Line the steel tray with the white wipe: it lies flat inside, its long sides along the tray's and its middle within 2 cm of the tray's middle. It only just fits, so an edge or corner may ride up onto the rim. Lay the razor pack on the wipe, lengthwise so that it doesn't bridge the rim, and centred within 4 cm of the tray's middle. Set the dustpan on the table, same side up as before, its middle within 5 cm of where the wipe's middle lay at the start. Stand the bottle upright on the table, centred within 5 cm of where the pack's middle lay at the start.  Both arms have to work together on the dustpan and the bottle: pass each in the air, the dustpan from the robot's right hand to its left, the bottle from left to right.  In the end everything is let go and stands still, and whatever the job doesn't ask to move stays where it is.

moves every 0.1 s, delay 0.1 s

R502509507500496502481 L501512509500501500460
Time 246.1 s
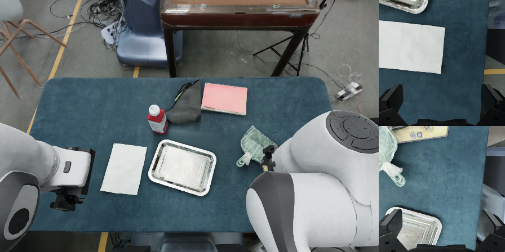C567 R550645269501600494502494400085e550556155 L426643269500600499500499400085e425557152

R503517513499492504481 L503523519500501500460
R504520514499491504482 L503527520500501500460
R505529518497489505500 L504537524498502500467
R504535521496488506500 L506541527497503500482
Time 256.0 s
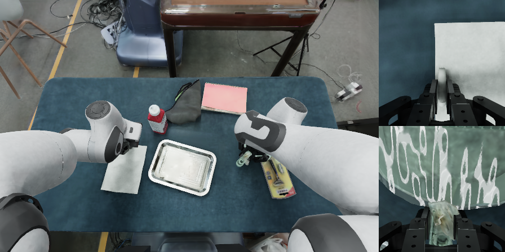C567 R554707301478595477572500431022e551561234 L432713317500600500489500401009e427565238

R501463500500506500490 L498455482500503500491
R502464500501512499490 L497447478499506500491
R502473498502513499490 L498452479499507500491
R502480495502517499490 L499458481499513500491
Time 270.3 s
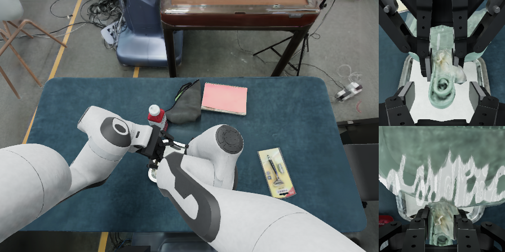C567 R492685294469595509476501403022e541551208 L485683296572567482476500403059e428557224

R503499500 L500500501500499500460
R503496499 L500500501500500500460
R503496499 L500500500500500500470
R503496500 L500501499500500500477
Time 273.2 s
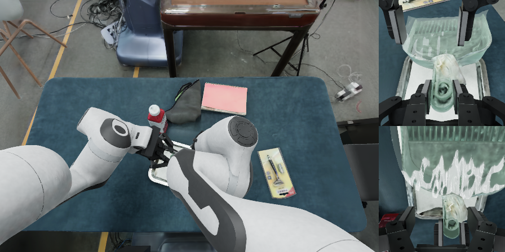C567 R500675295470595509471500404058e546549199 L485683295572567483477500403023e428556224

R548504491495515496500 L478502503
R549507492495516496500 L468504503501501500490
R536507494496512497500 L473503501
R536507494497511497500 L468504499
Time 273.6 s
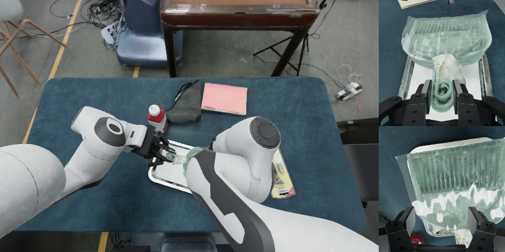C567 R514675294475596510457498410058e548548194 L480684298572567485478502403023e427556224

R537506494497512497500 L464504498
R543506494496514497500 L458505498500502499490
R535505494497511497500 L465505497
R537506494496512497500 L463505497
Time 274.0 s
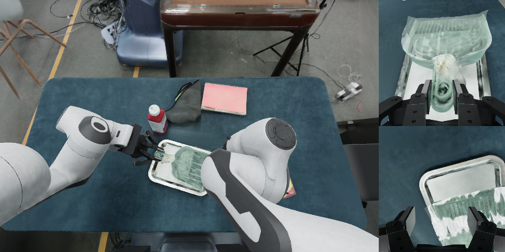C567 R525676294479597510445497416058e549548193 L469684299572568486478503403023e424557224

R538508494496513497500 L462506497500502498490
R542509494496515497500 L458506498
R535508495497511498500 L466505498
R536510495497511498500 L465504500
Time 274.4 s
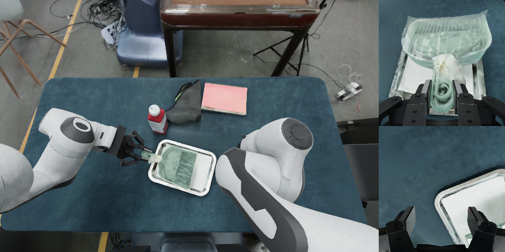C567 R537677294483598510434496425058e550548192 L457686299573568487478505403023e421557224

R537512495496512497500 L463504501500502499490
R541514495495514496500 L459505503
R533514496496512497500 L467504502
R534517497496512497500 L465505502500502498490
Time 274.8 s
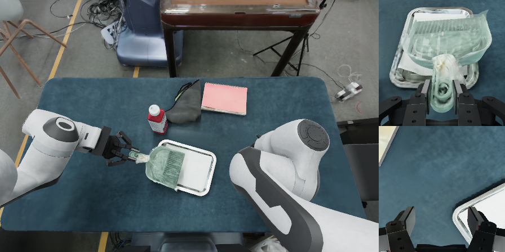C567 R548678293486599510425496434058e551548192 L445687299572568488478506403023e417558225

R536521498495513497500 L463507502500502498490
R541525498495514497500 L458508502500503498490
R534524500495511498500 L466507501499502498490
R536526502496512497500 L465510502499502498490
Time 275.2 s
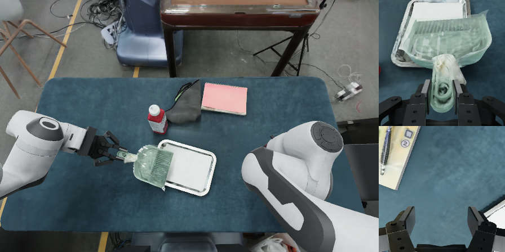C567 R558680292490599508417496445058e552548194 L433688300573568489478508403023e414559227

R538528504496513497500 L465513502500502498490
R542530506496514496500 L461516502500503498490
R534527507496511497500 L469513501499503498490
R537528508496512497500 L470517501499502498490
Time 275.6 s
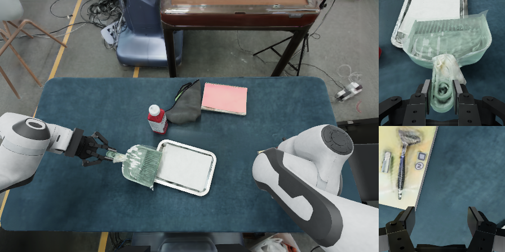C567 R569684290493600506410497457058e553549198 L422691301573568491478510403023e409562230

R537528509496512497500 L474520502499502498490
R538527509496512497500 L476521501499503498490
R536527508496511497500 L479520500498503498490
R526523508497507498500 L486514500498502498490
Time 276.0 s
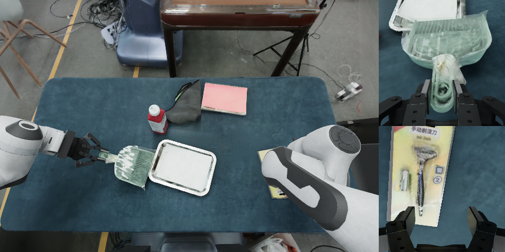C567 R579688290496600504405498469058e555549203 L413697301573567491478511403023e405566234

R521521509497506498500 L490513500498502498490
R518519509497505498500 L492512499499502499490
R517518508498505498500 L493512498499503499490
R517518508498504498500 L493511498
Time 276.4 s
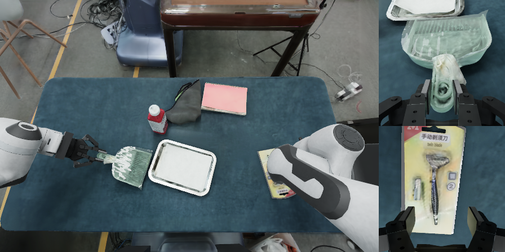C567 R584691290498600502403498476058e557550208 L410701302574567491478511403023e402569237

R516518507498503498500 L493511498
R515518507498503498500 L494511499
R515518507498503499500 L494511499
R515518508498503499500 L494511499
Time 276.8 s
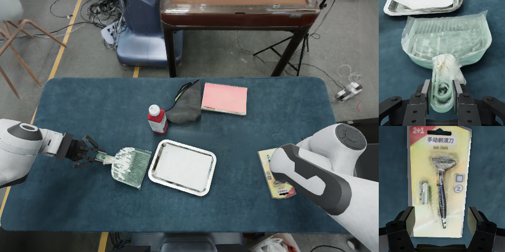C567 R587692290499600501402499480058e557551209 L409704302574567490477511403023e401571239

R513517508 L494508498
R510516508 L495506498
R507515508 L496504498
R506514507 L496504498
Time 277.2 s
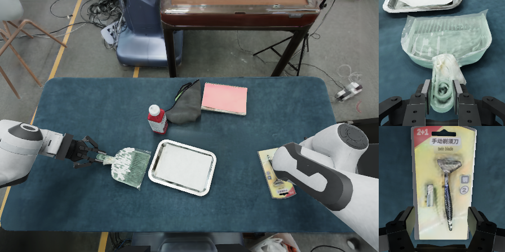C567 R589693290499600500402499482058e558552211 L408705302574566490478511403023e400572240

R504513506 L496504498
R503511503 L496504498
R501508502 L497504498
R499503500 L498504498
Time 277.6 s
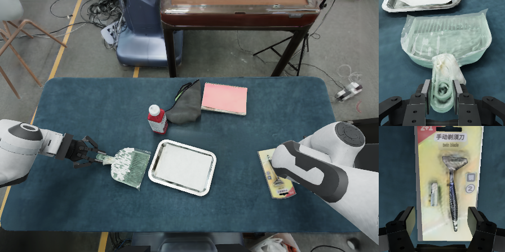C567 R591696292499600500402499482058e559553215 L407705302574566490477511403023e400572240

L499503498
R498497499 L499502498
R499496499 L499502498
R499496499 L499502498
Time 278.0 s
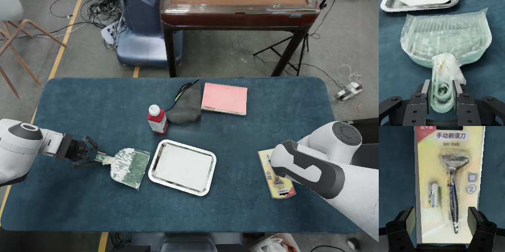C567 R591697292500600499402499482058e559553217 L407706302574566489476511404023e400573241

R499496499 L500502498
R499496498 L500502499
R499496498 L500502499
R499496498 L500502499
R499497498 L500502499
R499498498 L500502499
R498499497 L500502499
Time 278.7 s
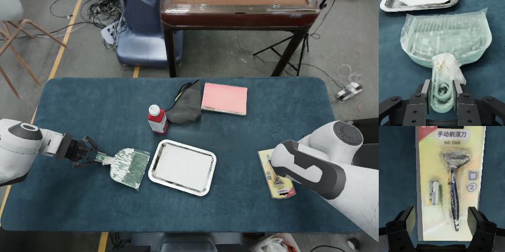C567 R591697293500600500402500482058e559553216 L407706302574566489476511404023e400573241

R498500496 L500502499
R498501496 L500502499
R498501496 L500502499
R499500497 L500502499
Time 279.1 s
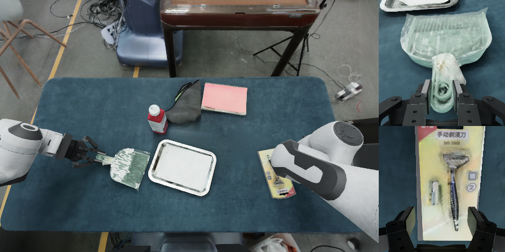C567 R591697292500600500402500482058e559553216 L407706302574566489476511404023e400573241

L500502499
L500502499
L500502499
L500502499
